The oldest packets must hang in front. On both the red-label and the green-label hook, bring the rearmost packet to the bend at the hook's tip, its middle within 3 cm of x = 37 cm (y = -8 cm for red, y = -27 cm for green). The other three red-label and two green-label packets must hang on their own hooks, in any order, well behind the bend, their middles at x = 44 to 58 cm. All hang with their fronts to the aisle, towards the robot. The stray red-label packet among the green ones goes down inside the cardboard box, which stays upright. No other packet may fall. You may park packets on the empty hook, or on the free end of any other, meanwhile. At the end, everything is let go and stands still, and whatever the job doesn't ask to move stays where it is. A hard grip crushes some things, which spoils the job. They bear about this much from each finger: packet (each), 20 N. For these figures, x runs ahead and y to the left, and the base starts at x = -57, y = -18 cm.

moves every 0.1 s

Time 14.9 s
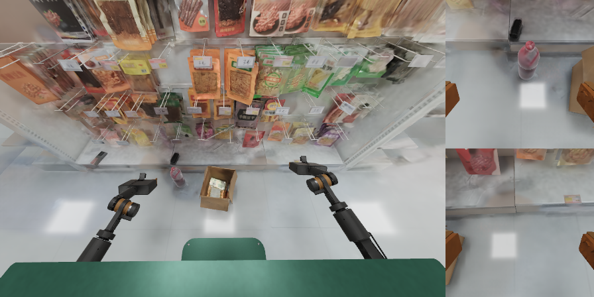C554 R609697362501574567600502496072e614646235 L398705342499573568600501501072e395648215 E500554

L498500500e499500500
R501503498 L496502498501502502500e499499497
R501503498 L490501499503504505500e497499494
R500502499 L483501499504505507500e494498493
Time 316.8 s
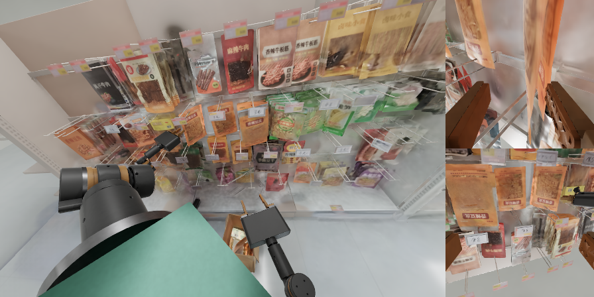C539 R507638339475495597403501475072e527633192 L419612452566491575425500566033e364620321 E549543

L510498509
L508498509
L507498508
L506499506
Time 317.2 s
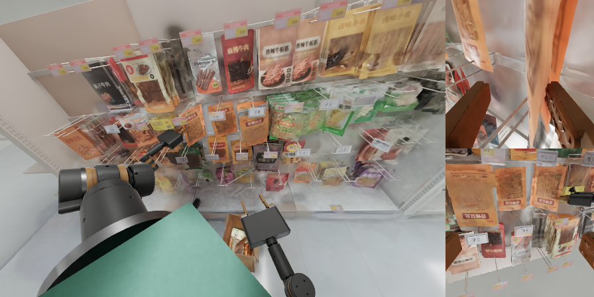C539 R507638339475495597403501475072e527633192 L422612456566491574425500566033e366621325 E549543

L506499506
L505499506
L505499505
L504499504
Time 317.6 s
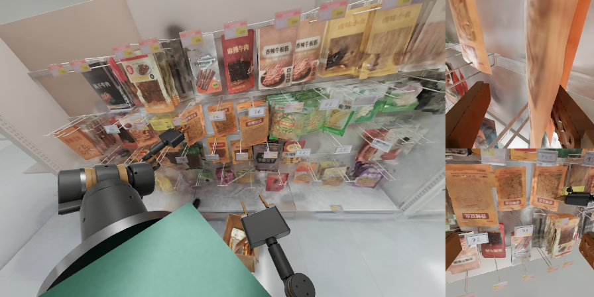C539 R507638339475495597403501475072e527633192 L424612458566491574425500566033e367621327 E549543

L504499504
L504499504
L502499502
L501499502501500500490
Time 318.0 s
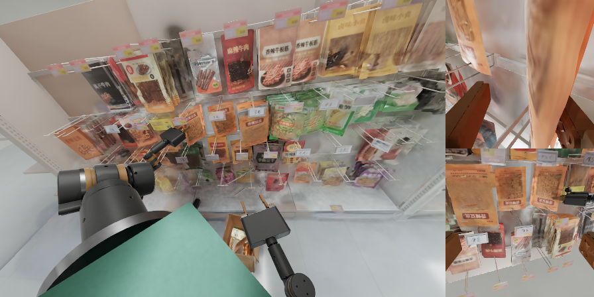C539 R507638339475495597403501475072e527633192 L425611459566490575425500566030e367621328 E549543

L501500503501499500490
L502500504
L502499503
L501499503
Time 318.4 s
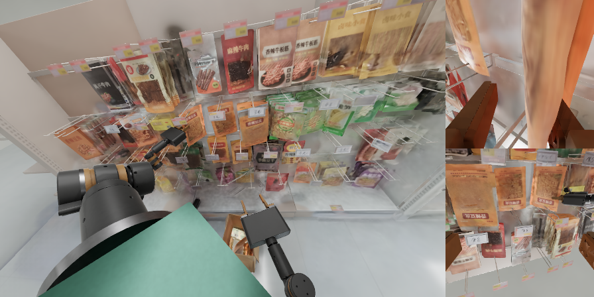C539 R507638339475495597403501475072e527633192 L426611460565490575425500566024e368621329 E549543

L501500503
L501499502500499500490
L501499502500499500490
L501500502500500500495
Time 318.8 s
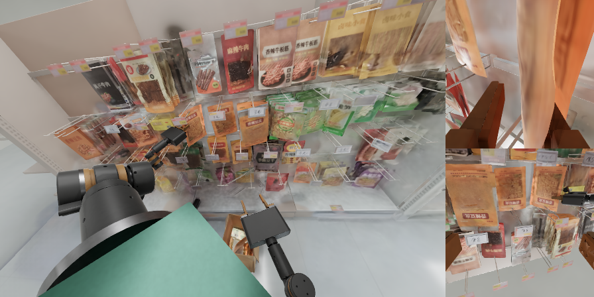C539 R507638339475495597403501475072e527633192 L426611461565490576424500565015e369621330 E549543

L500500503
L500499503
L501499502
L501499502
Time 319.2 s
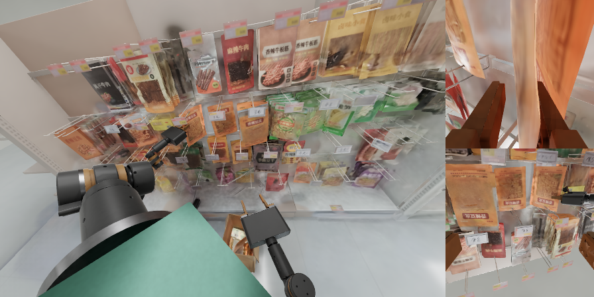C539 R507638339475495597403501475072e527633192 L426611463565490576424500565014e369621331 E549543

L500499503
L500500502
L501500501500499500491
L500500500500499500491
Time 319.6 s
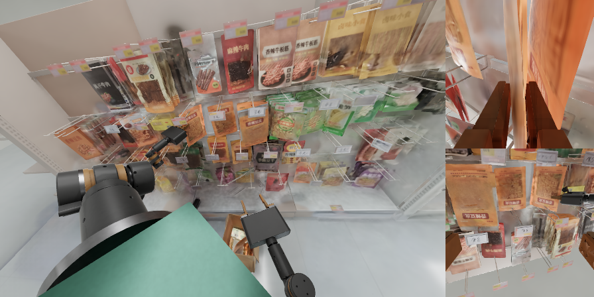C539 R507638339475495597403501475072e527633192 L426611463564490576424500565006e369621332 E549543

L500500500
hold
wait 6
L498497495500507500500
L496495490500514500500
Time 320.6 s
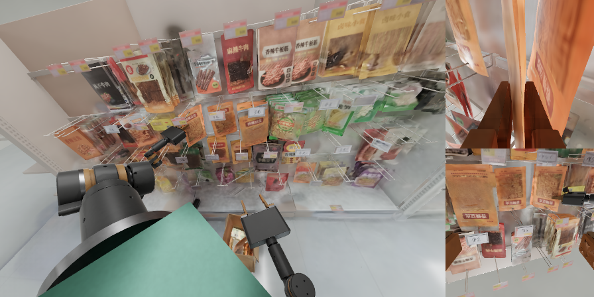C539 R507638339475495597403501475072e527633192 L426611462570490571429500570004e367619333 E549543

L495498494499509501500
L496500496499508501500
L496499493500511501500
L495500492500514501500
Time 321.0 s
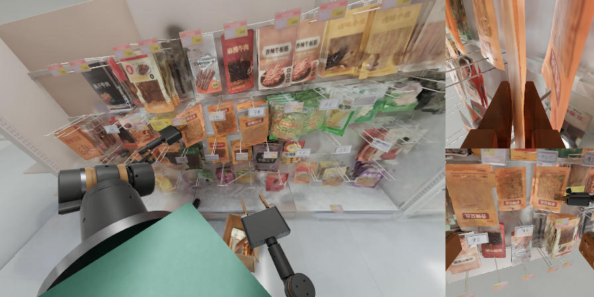C539 R507638339475495597403501475072e527633192 L424610458581491558442500581004e363611339 E549543

L495499491500516500500
L495499491496514500500
L496497490493512501500
L496498490493512501500
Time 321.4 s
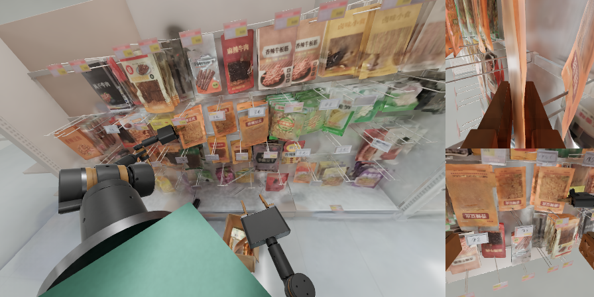C539 R507638339475495597403501475072e527633192 L422609453591494540460505592004e362602348 E549543

L497499490493512500500
L497498489492513499500
L497497488491515499500
L498498494495509500500
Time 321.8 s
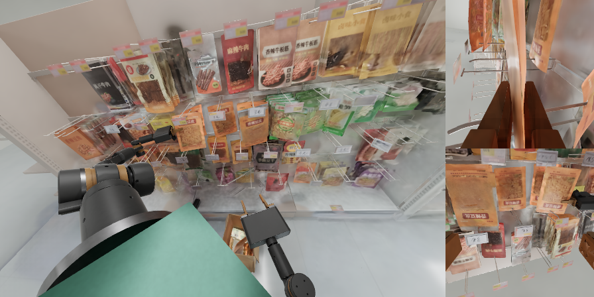C539 R507638339475495597403501475072e527633192 L421608448598496522479517596004e364594358 E549543

L498498495496507499500
L498498490494510498500
L499496489493506499500
L500497488493503500500
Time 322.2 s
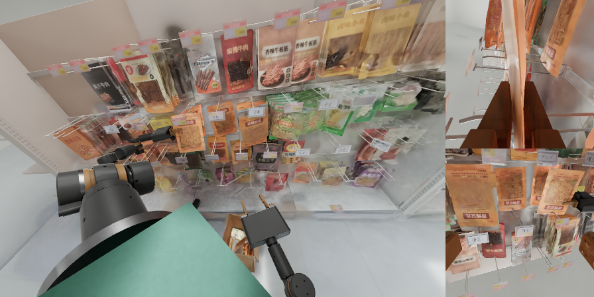C539 R507638339475495597403501475072e527633192 L420607444599496512489526596004e366591363 E549543

L497500485493503500500
L498498486493503500500
L498499492496501500500
L498500492498501500500
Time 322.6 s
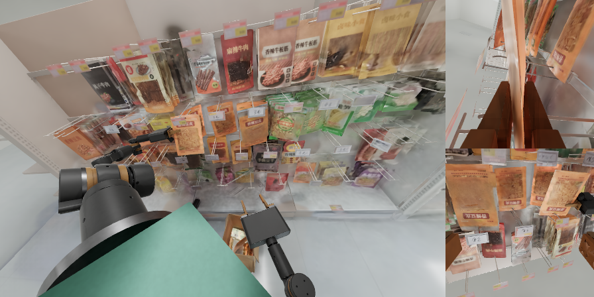C539 R507638339475495597403501475072e527633192 L420607439600497509493533594004e363591359 E549543

L498499487498503499500
L498499486498504499500
L499499487498503499500
L499499487498503499500
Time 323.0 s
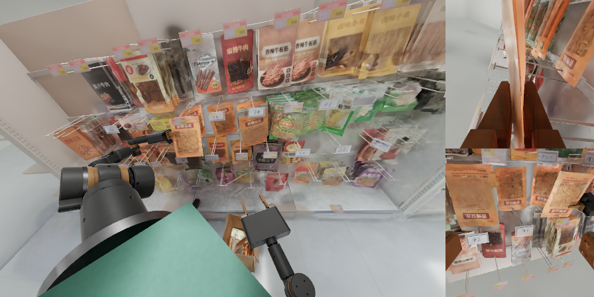C539 R507638339475495597403501475072e527633192 L419606434600496505497535593004e361592357 E549543

L498500490
L498498491
L498495489
L498497492
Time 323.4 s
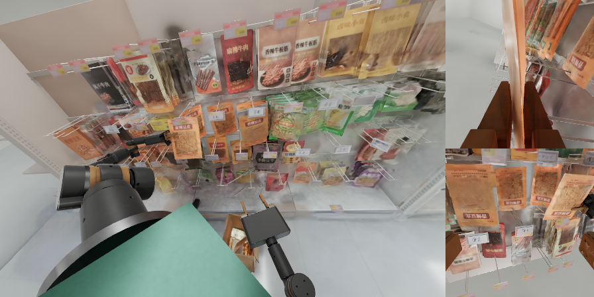C539 R507638339475495597403501475072e527633192 L419605429600495502499536593004e358592352 E549543

L499497492
L499496490
L498498489
L498500489
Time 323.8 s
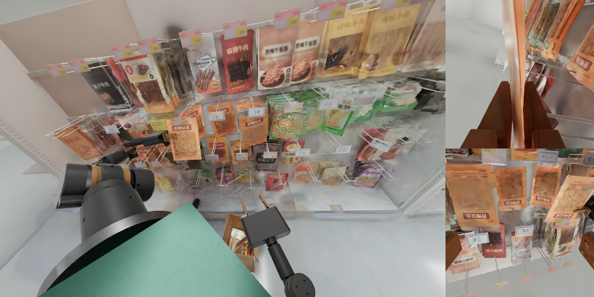C539 R507638339475495597403501475072e527633192 L418604425600495503499536593004e356593348 E549543

L499504493
L499507497
L500508497
L500507497
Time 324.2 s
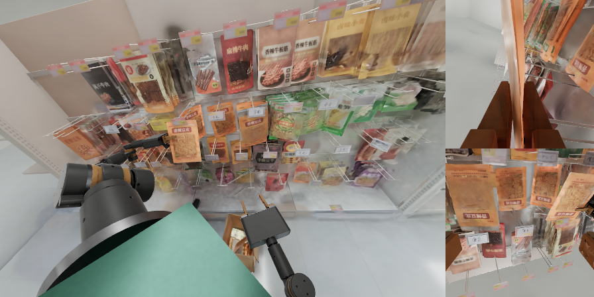C539 R507638339475495597403501475072e527633192 L418607424600496503499537593004e355594346 E549543

L500508498
L500508499
L500507499
L500507498
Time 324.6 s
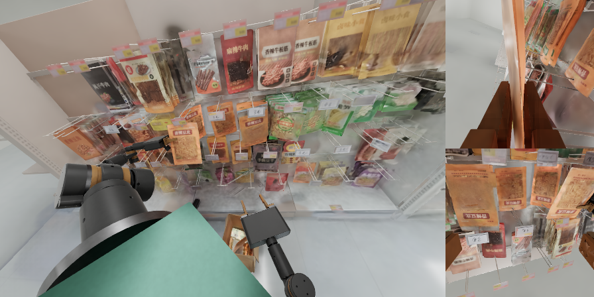C539 R507638339475495597403501475072e527633192 L418610423600496503499536593004e356595346 E549543

L500506498
L500505499
L500504499
L500504499
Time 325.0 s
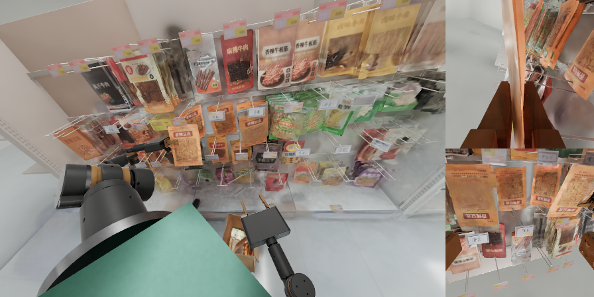C539 R507638339475495597403501475072e527633192 L418612422600496503499536593004e356596346 E549543

L500504499
L500504499
L500503499
L500502500
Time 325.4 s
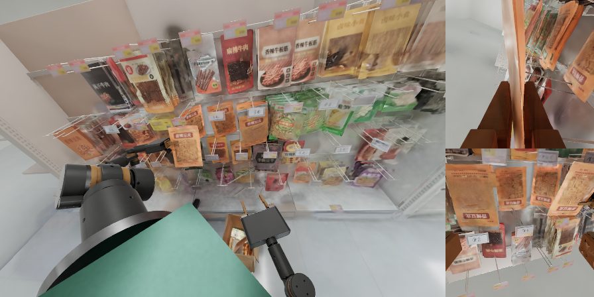C539 R507638339475495597403501475072e527633192 L418614422600496503499536593004e356597346 E549543

L500503500
L500503499
hold
L500502500
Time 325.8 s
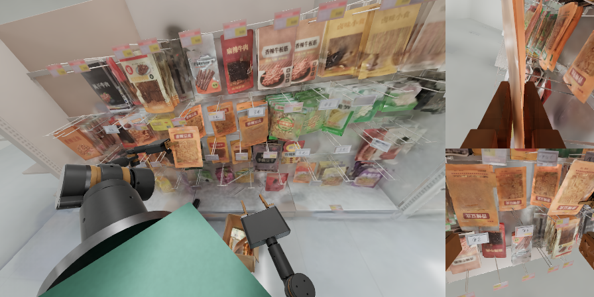C539 R507638339475495597403501475072e527633192 L418615422600496503499536593004e356597346 E549543

L500503500
L500502499
L500502499
L500502500
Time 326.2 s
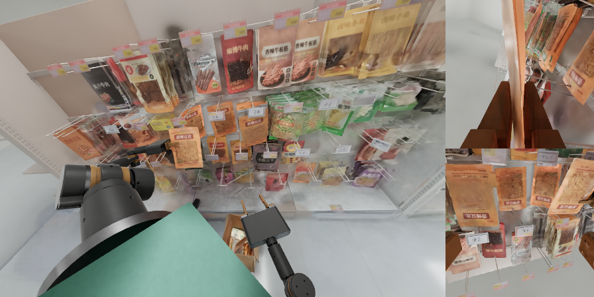C539 R507638339475495597403501475072e527633192 L418616421600496503499536593004e357597346 E549543

L500502500
L500502499
hold
hold
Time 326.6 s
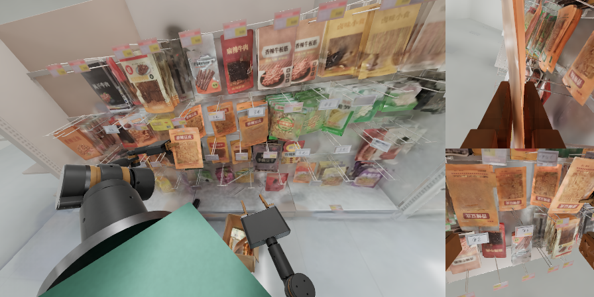C539 R507638339475495597403501475072e527633192 L418617421600496503499536593004e357598346 E549543

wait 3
L507502501e502502501
L525506502499500500500e504505501
L547508502498501500500e506509500
L564507500e508513500
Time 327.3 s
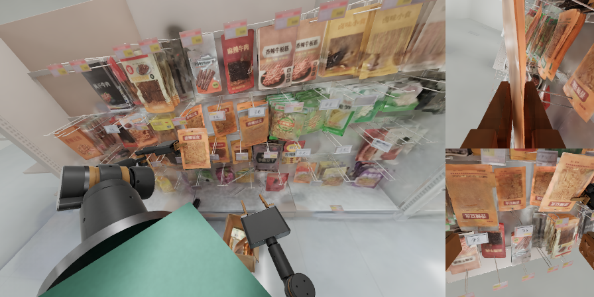C539 R507638339475495597403501475072e527633192 L433620422600496502499538593004e359601346 E549543

L573502497e510515500
L575495491e510515499
L568489489501500499500e510514500
L553486489502500498500e509511500
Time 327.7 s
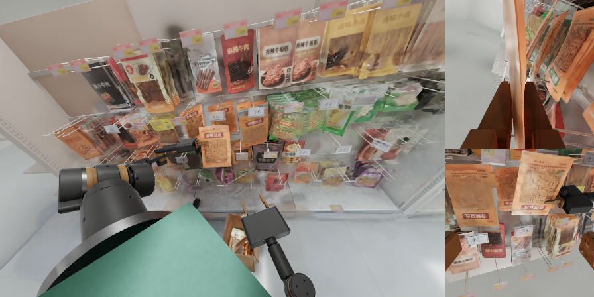C539 R507638339475495597403501475072e527633192 L463618419600496503499537593004e363606346 E549543

L532489492e506506501
L512495497e502503500
L502499499
hold
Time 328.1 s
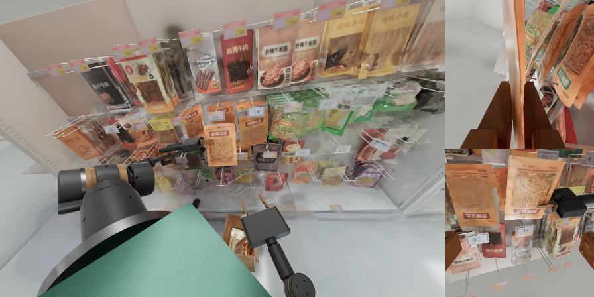C539 R507638339475495597403501475072e527633192 L468616417600495502500537593004e364607347 E549543

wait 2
L499486504500502499500
L497472508500504498500
L498478507
L500489503
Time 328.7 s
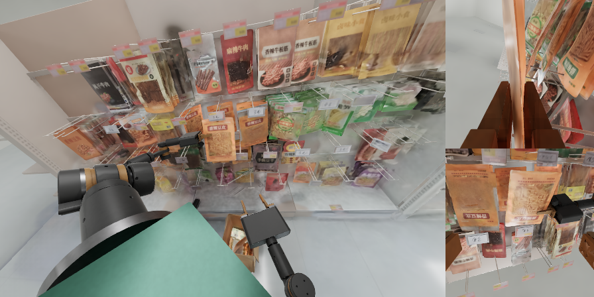C539 R507638339475495597403501475072e527633192 L467608420600493499503537593004e364604350 E549543

L500493501
L500493501
L501491504
L501489507
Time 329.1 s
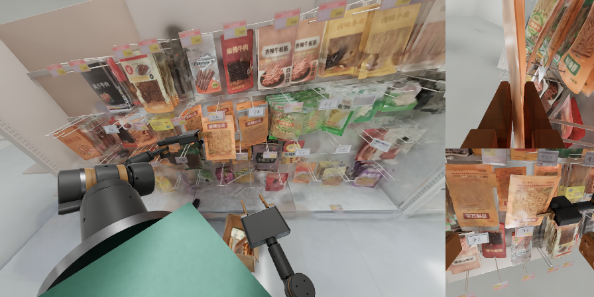C539 R507638339475495597403501475072e527633192 L467605421600493499504537593004e364603351 E549543

L501491508
L501493509
L501497508
L500500506
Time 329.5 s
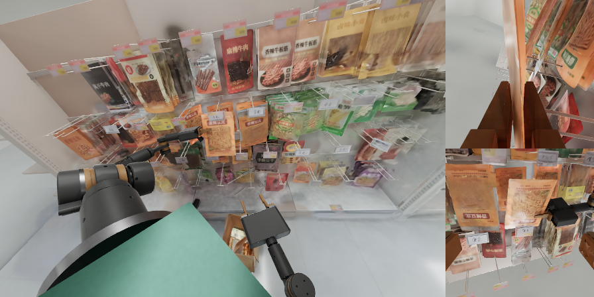C539 R507638339475495597403501475072e527633192 L467603424600493499503537593004e365601354 E549543

L500500504
L500502502
L500503500
L500503500
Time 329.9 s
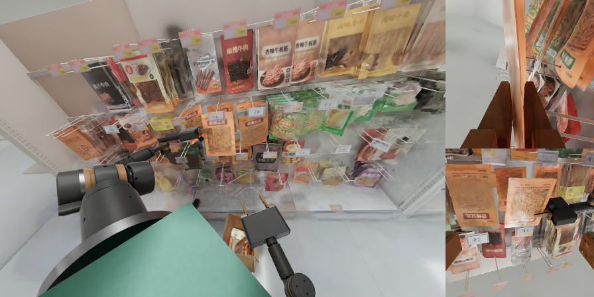C539 R507638339475495597403501475072e527633192 L468603425600493499503537593004e365601355 E549543

L500504500
hold
L500501500
L500502500
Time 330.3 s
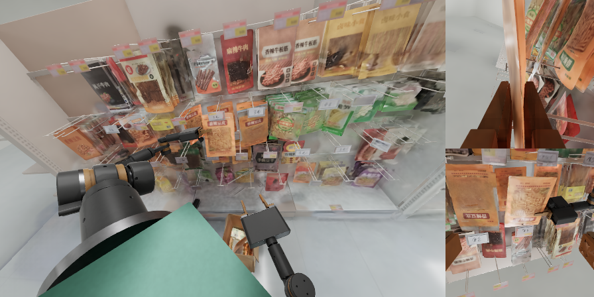C539 R507638339475495597403501475072e527633192 L468604425600493499503537593004e366602355 E549543

L500502500
L500502500
L500502500
L500502500
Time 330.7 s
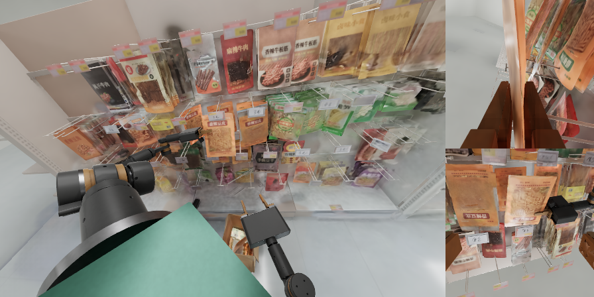C539 R507638339475495597403501475072e527633192 L468605425600493499503536593004e366602355 E549543

L500501501
L500501502
L501501502
L501500502
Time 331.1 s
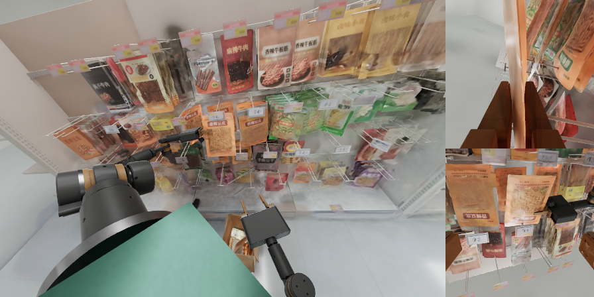C539 R507638339475495597403501475072e527633192 L468605426600492499503536593004e366602355 E549543

L501500503
L501500503
hold
hold
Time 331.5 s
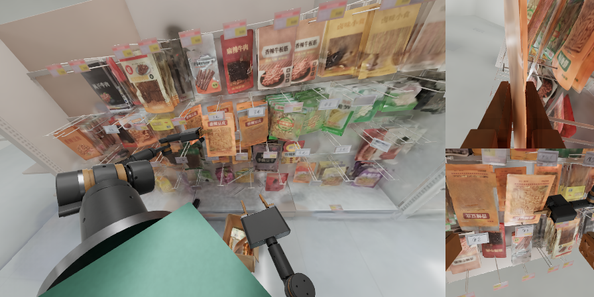C539 R507638339475495597403501475072e527633192 L468606427600492499503537593004e367602356 E549543

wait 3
L500502503
L499503505
L500501509501498501500
L501501513502496502500
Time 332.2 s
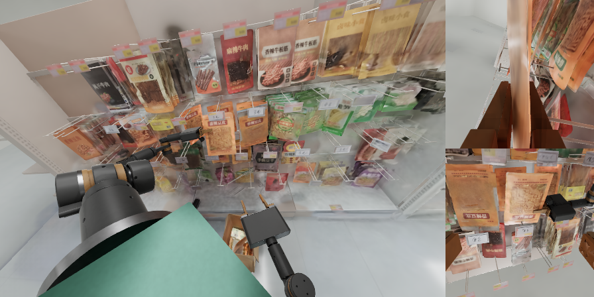C539 R507638339475495597403501475072e527633192 L468606429600493500502536593004e368602357 E549543

L501501514502495502500
L501501514502495502500
L502501514502496501500
L501500508
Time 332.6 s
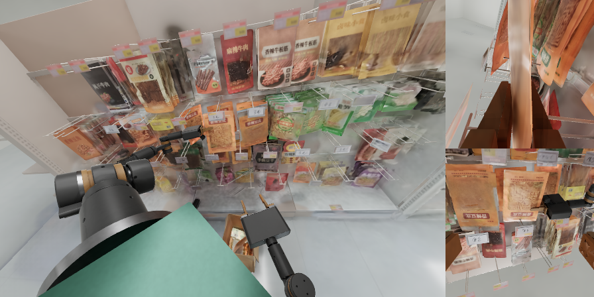C539 R507638339475495597403501475072e527633192 L468607435600495507495533594004e369602358 E549543

L501501508503498501500
L501502512506497501500
L501502514507496500500
L501501512506496500500
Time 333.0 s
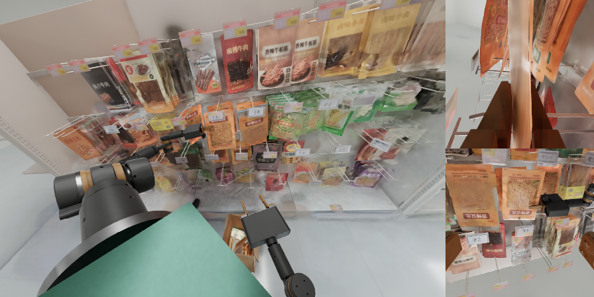C539 R507638339475495597403501475072e527633192 L469608440599496511490525596004e371603360 E549543

L501501512506497500500
L501501513507496500500
L502501514507496500500
L502501512506497500500
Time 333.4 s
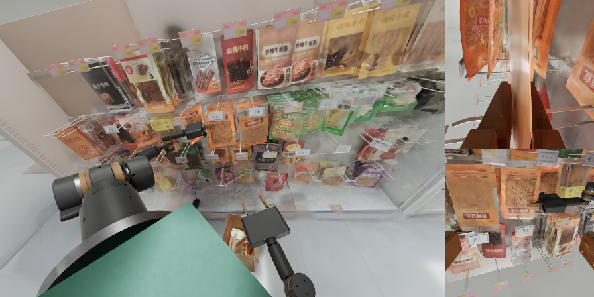C539 R507638339475495597403501475072e527633192 L469609446599495516484515598004e374604361 E549543

L502500512506496500500
L501501513507496500500
L501501513507496499500
L502500512506496499500
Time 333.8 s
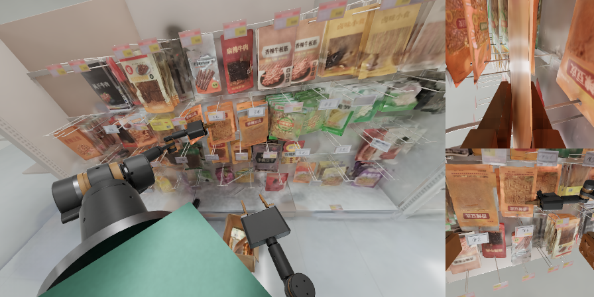C539 R507638339475495597403501475072e527633192 L470609451597493522478505597004e377607362 E549543

L502501512504496500500
L502501513503495500500
L502500514503495500500
L502500514504495500500
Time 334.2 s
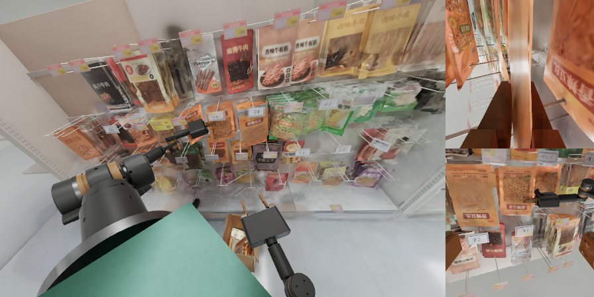C539 R507638339475495597403501475072e527633192 L470610456596492528472501596004e379608362 E549543

L501500509503497499500
L501500508500496499500
L502501513500493500500
L502501513500492500500
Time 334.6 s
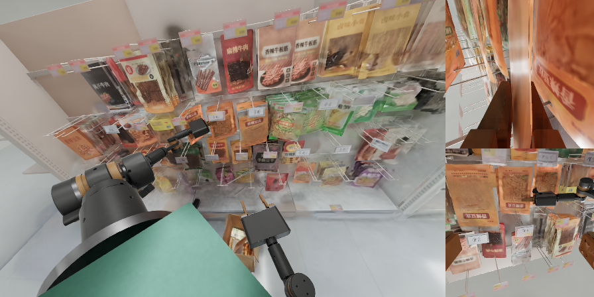C539 R507638339475495597403501475072e527633192 L471610462593491537463499593004e382611362 E549543

L502500511500493500500
L501500508500497500500
L501500506
L501499504500500500516
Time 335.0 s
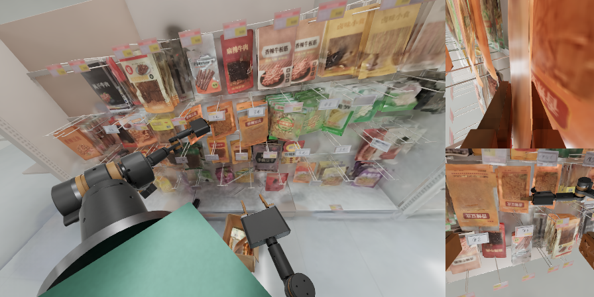C539 R507638339475495597403501475072e527633192 L471611465591491541459499591007e383612362 E549543

L500499501500500500516
L500500500500500500509
hold
hold
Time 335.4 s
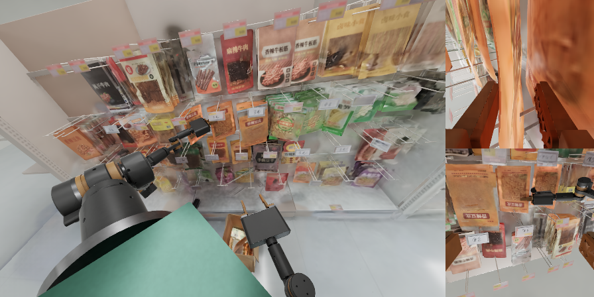C539 R507638339475495597403501475072e527633192 L471611465591491541459499591020e383612362 E549543

hold
L495499503500497500500
L489499506500494500500
L487500506500494500500
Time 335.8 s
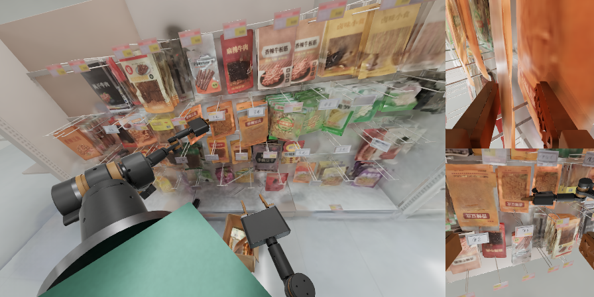C539 R507638339475495597403501475072e527633192 L468610467589491546454499589020e382613360 E549543

L487501506500494500500
L492500503500496500500
L492501497
L489501494
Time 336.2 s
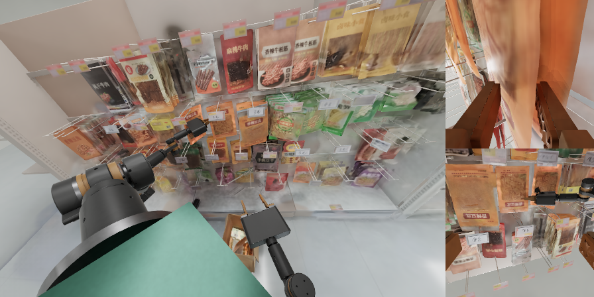C539 R507638339475495597403501475072e527633192 L465610468586491550450499586020e381614358 E549543

L488501493
L488502493
L488502493
L488502493
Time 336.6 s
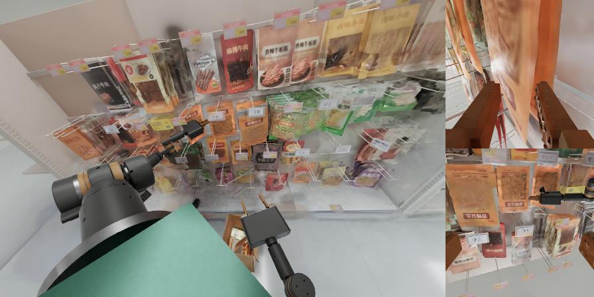C539 R507638339475495597403501475072e527633192 L459611465586491550450499586020e377615354 E549543

L489501494
L494501497
L490490483
L484478467
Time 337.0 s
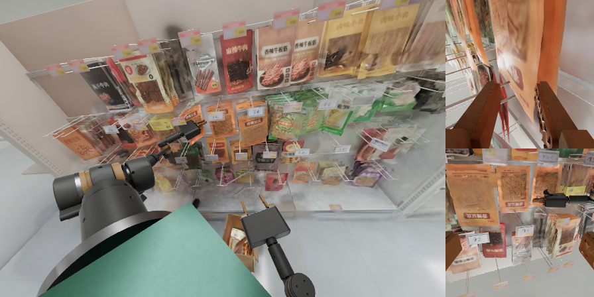C539 R507638339475495597403501475072e527633192 L455607459586491550450499587020e373615349 E549543

L489488478
L496500494
hold
hold
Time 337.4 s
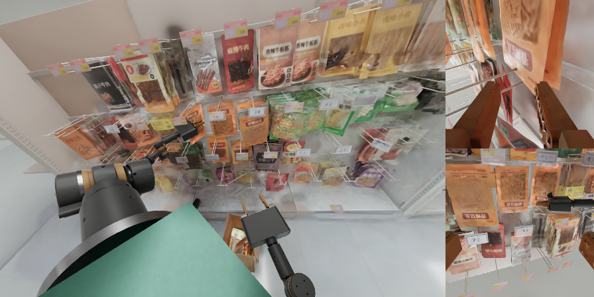C539 R507638339475495597403501475072e527633192 L453606455586491550450499587020e369615344 E549543

hold
L479504504501493499500e500508487
L430513510501478498500e498522457
L389523506499467499500e498528434
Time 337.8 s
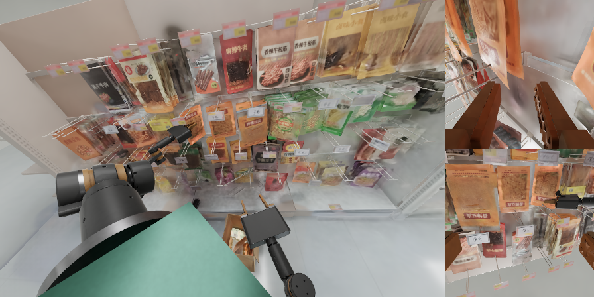C539 R507638339475495597403501475072e527633192 L433609458573490567432499574020e369619335 E549543

L404520496499473501500e499520444
L457511494499489500500e500508474
L492504498
hold
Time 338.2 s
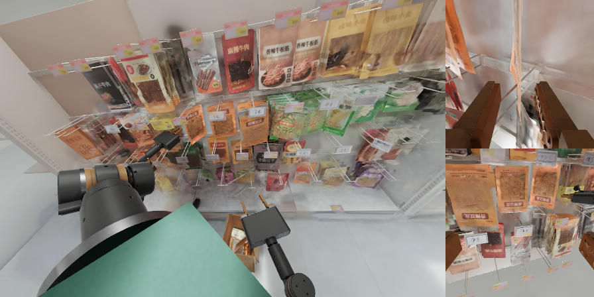C539 R509642338474495597403501474072e530636191 L416618455560491580420500560020e371628321 E549543

hold
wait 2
L505499505
L508498509
L510497510
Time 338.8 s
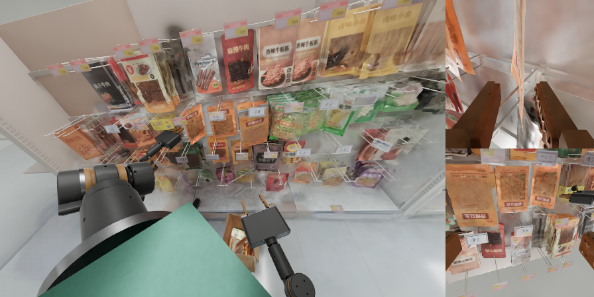C539 R507638339475495597403501475072e527633192 L417613459560491579421500561020e369624325 E549543

L510498511
L509498511
L506498507
L506498506
